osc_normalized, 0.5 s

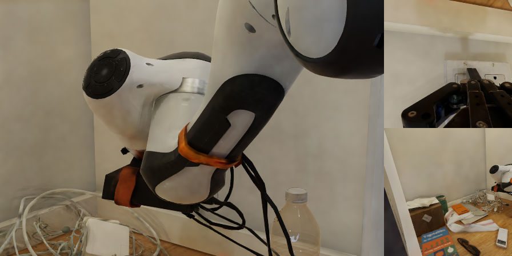R 824 -347 128, 32 -72 -61, 91 40 1, 0. Camera 106 330 428, 71 -67 -21, -69 -73 0

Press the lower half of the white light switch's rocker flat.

[0.014, -0.064, -0.001, 0.000, 0.000, 0.000, 1.00]
